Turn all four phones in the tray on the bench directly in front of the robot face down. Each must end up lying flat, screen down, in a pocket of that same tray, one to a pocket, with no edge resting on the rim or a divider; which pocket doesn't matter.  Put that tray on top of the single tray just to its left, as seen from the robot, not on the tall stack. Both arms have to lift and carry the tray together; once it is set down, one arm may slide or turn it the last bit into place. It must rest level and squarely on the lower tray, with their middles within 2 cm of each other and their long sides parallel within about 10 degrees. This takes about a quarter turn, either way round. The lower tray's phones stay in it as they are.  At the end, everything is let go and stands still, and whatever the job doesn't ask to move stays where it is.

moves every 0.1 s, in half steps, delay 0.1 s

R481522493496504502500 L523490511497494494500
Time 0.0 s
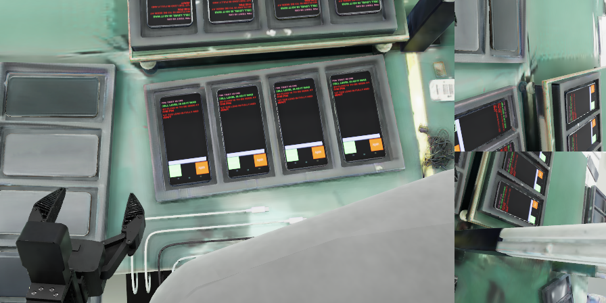C579 R590664314473560575594503533093e585652196 L454698279508560579600499491092e443623150

R460542486491510507500 L546480520495486485500
R445554479489510510500 L561466534498484480500e515534523
R463532488493506508500 L538478522498490487500e482522519
R463532488493506508500e486496485 L533484519496496491500
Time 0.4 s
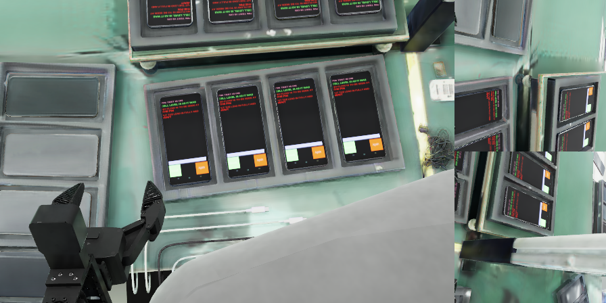C579 R582672312474563573596509526093e578652193 L463694283507562578599488501092e447628153

R458544485490512508500e489494480 L538488518490492485500
R445552479486512512500 L545480526491490481500
R464532486490506508500 L526484520495494488500e490528529
R465528489490506508500 L519488518493496489500e477530535
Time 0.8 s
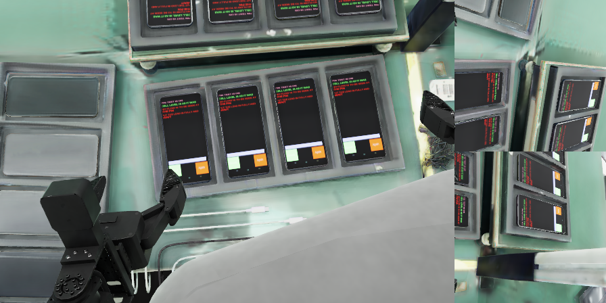C579 R576680310477566571597515518093e576651190 L469693285509567573598479506092e450634158

R455542485487512511500 L524498514487498487500
R446550482483512513500 L525494521486494485500
R470534487489508507500 L512490519493496491500e505528535
R473530491488508509500 L509494519492498490500e494532545
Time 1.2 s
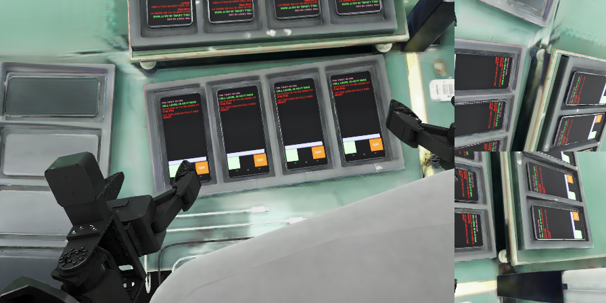C579 R566688307477571566597523509093e576651190 L475692288515572567595469512092e453643167

R455538490481512512500e509508519 L516510512480500486500
R458538492481512512500 L512504519484498488500
R459538494478510510500 L509506524482498487500e514542583
R448542493470510512500 L518516517472502484500e486542599
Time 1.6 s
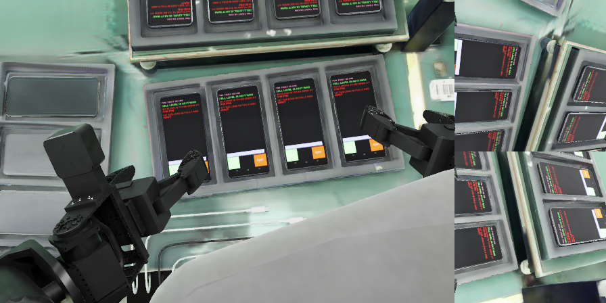C579 R558694305476577559595531498093e577652193 L480694288523579557592463515092e456649178

R464526498482504508500 L503514518481502493500
R468520502478500501500 L505518519481504496500
R463526499467498497500e497518589 L521524512471508494500e451518583
R458520508466490494500e511514607 L525528521466510499500e426512598
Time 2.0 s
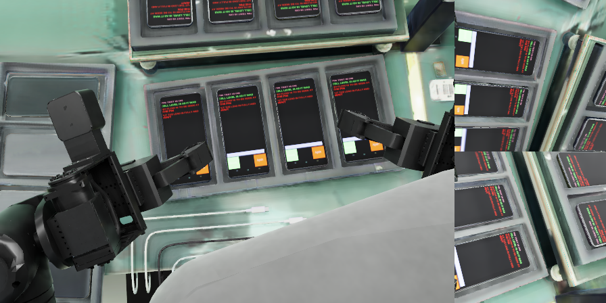C579 R550701303476587543594532487093e579655207 L483697291531587539589459521092e451655197

R468518507466484487500 L524532514465514507500
R478512510471482483500 L531528518470516515500
R483510506476478481500 L531524518475518522500e368454633
R499510497487482483500 L514516508487514518500e407458594
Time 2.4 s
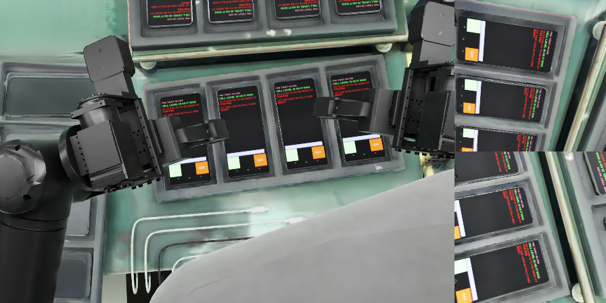C579 R546704304482596520598520492093e591653226 L489703295526595516593471522092e434653217

R498508496489484487500e572456570 L509514505492512518500
R497506498488486486500e566448581 L517512507488510521500
R505506503490484482500 L518506513491510520500e468448606
R499502502493490489500 L504506509496508514500
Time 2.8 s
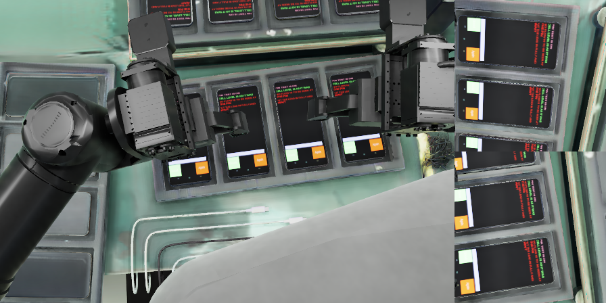C579 R545705304489599511599511500093e606645239 L492705296516598508597483518092e424646234

R499502502495492492500e517472542 L503506506497508512500
R503502502493492491500e519470543 L509504505496506511500e495468555
R503502502493492491500 L508500510497504512500
R502502504495494492500 L504502509497504512500
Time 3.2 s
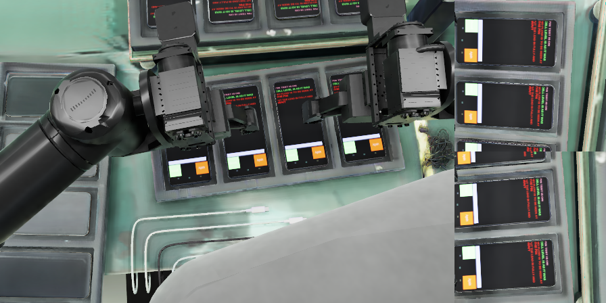C579 R545706304494600506600505505093e609639248 L494705297508600504599491514092e422639246

R502502501495494492500 L506504506497504510500
R502500501495494492500e508472537 L508502507498506511500
R502500504497494494500 L507500504498504508500e505470542
R504500505 L504498505
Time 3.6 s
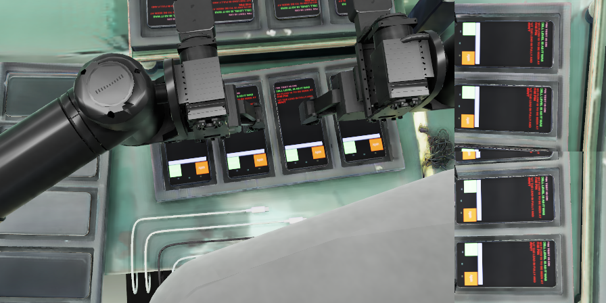C579 R545706303499600502600501510093e609636254 L495706298502600502599498512092e423635253

L500500504
hold
hold
hold
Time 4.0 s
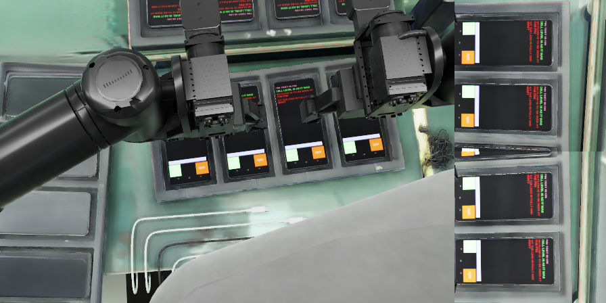C579 R545706304500600502599500510093e609635256 L495706298500600502599499511092e423633256

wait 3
R487524513499498509460 L507524516501500491460
R474546529498498520460 L517548531501498482460
R476552537498500520465 L512556535503498483466
R485534529499502513481e492490521 L510538522503498488482e499492509
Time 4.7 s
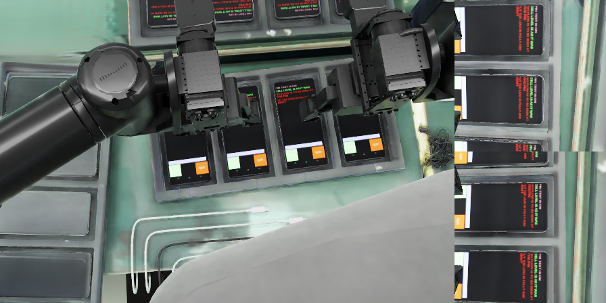C579 R542712307491600501599509512064e607635257 L498712303509600503599491512064e423633257

R495532513500502504495e496492514 L502536504e502494508
R504538505 L496538502
R503538502 L497538498
R498530499 L503530495
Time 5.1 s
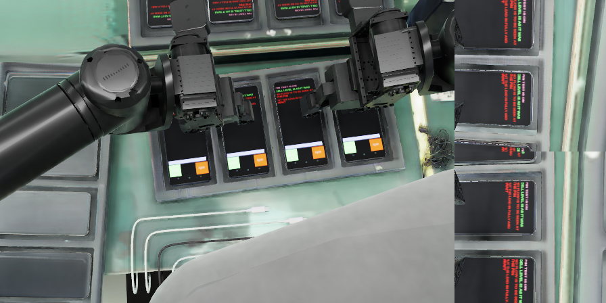C579 R541720310487599501598513512052e606634259 L498720306513599504598487513053e424632257

R499520497 L501520494
R499516497 L501518494
R498516499 L502518497
R498516499 L503516495
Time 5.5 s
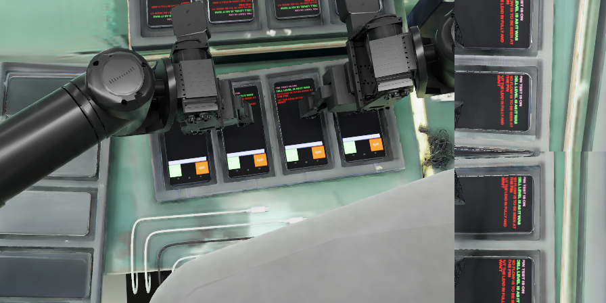C579 R541724310487599501599513512052e604635259 L498724305513599504598487513053e425633257

R498514496 L501514494
R498512496 L503512495
R499510497 L503510495
R498510499 L503510495
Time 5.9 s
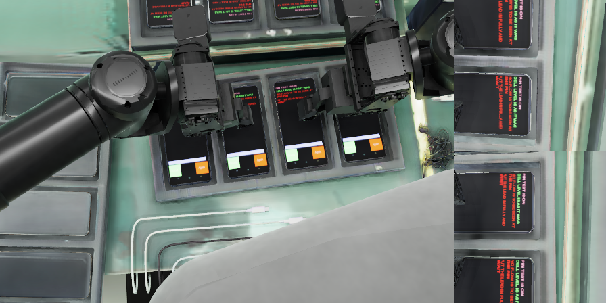C579 R541726310487599501598513512052e604636259 L498726305513599504598487513053e426634257

R498512499 L503512495
R498508499 L501510494
R498504499 L501504494
L503502495
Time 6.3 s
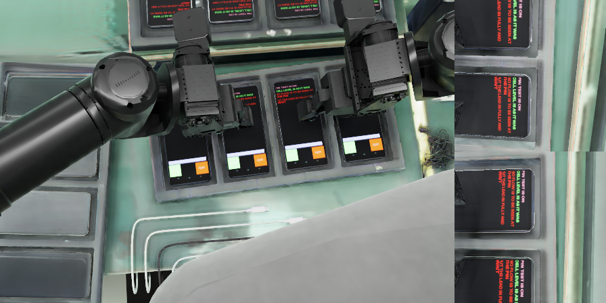C579 R541727310487599500599513511052e603636259 L498727305513599504598487513053e426634257

L503502495
L502502497
L502502497
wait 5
R494502499 L505502499
R489506496 L511506497
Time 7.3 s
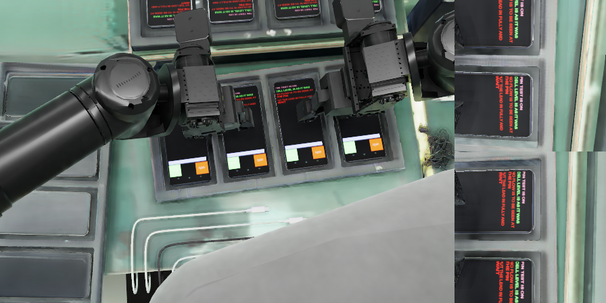C579 R540727310487599501598513512052e603636259 L499727305513599504598487512053e427634257

R492508498 L508508498
R498510499 L503510499
R500510500 L500510500
R500510500 L500510500
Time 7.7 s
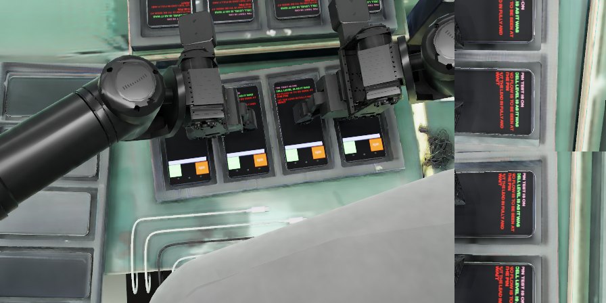C579 R539729309487599501598513512052e602637259 L500729305513599504598487512053e428635257

R504506500 L494506499
R511502502 L489502498
R514500504 L485502498
R517500503 L480502498
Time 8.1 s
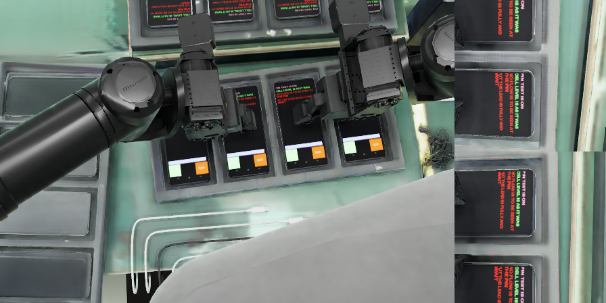C579 R539730309486599500598514512052e602637259 L500730304514599504598486512053e428635257

R521498503 L480500498
R524498503 L480502498
R521498503 L482502499
R517498503 L482502499
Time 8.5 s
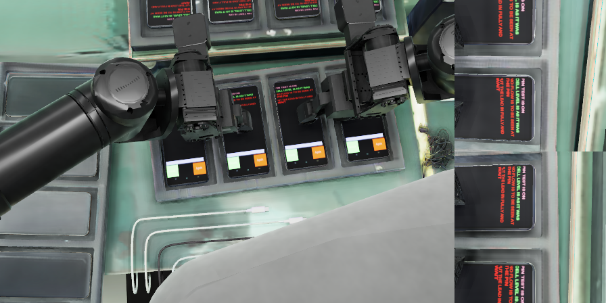C579 R541730310486599500598514511052e603636259 L498729304514599504598485512052e426634257

R513500501 L484502500
R512498503 L487502499
R511496502 L489498498
R506494501 L493496500
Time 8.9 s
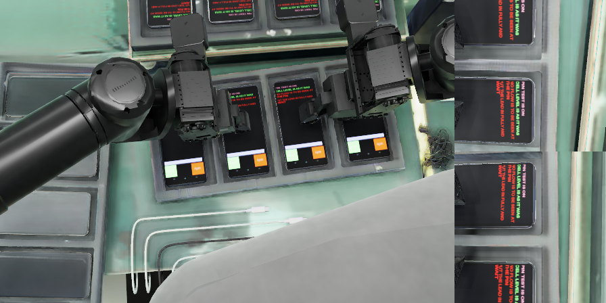C579 R542729310486599500598514511052e604636259 L497729304514599504598486512052e426634257

R502480501500500496488 L495490492498500508492
R496468500500500493488 L499482486498500515492
R468472500502500492475 L499488462499500518480
R446482501504500489480 L502498438497500517484
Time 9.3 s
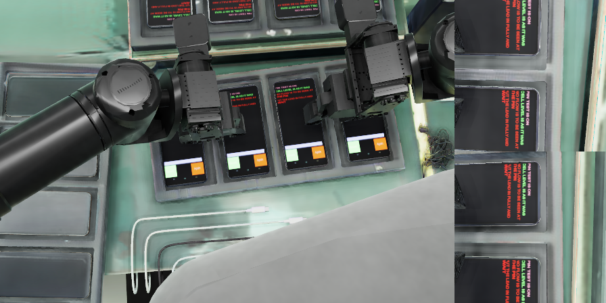C579 R542726309491600500599509511040e603636259 L495727302505600503599494513044e426635256

R431486494502498489487 L502508434497502510485
R434486494502498489495 L508510447499502502492
R433494495501500494500 L499506474500500500470
R428502492 L497502489500498500472
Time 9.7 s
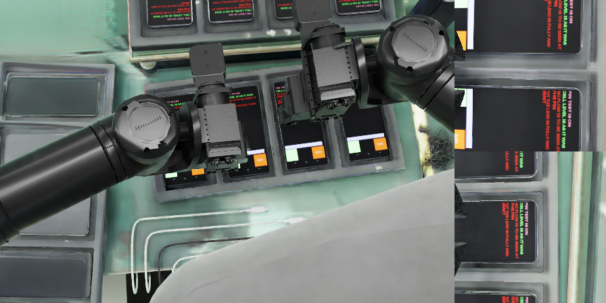C579 R528724308499600502599500512024e592639262 L497729290500600501599500511019e426637253

R453502498 L497500501500498500482
R474508501 L499500502500500500490e496488514
R486516504e491490516 L499500502500500500490e495486516
R490514501e497488517 L498500503500500500490
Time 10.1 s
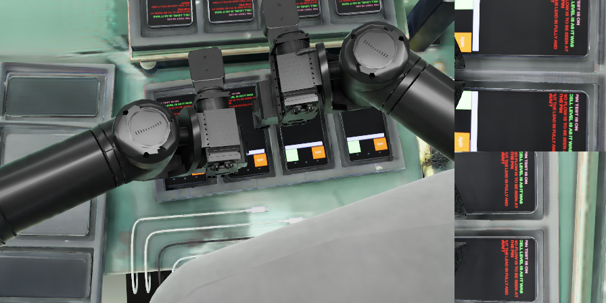C579 R520726306499600501599501511024e586640263 L496729290500600501599500512011e425637253

R501506503
R506506506
R504506505
R502504504501500498486
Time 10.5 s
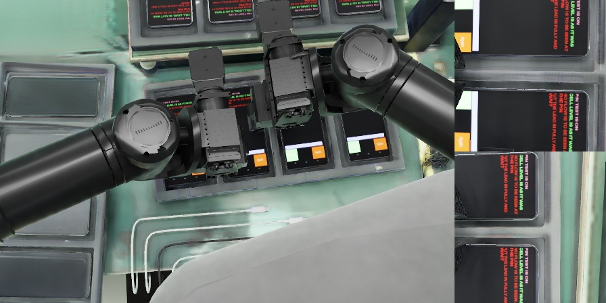C579 R520728306500600501599500512024e586639265 L496729290500600501599500512011e425636254

R502500504501500498486 Le497490510
R500498504500500500490e504492509 Le497490510
R500498504e505492508
R500496504
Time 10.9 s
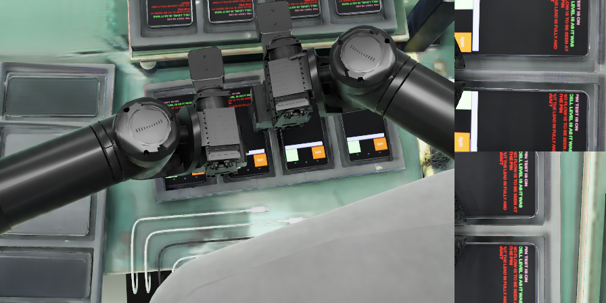C579 R520728306500600501599500512012e586639265 L496729290500600501599500512011e425635255

R501496503
hold
R499502502
R500508500
R500510500
R500510500
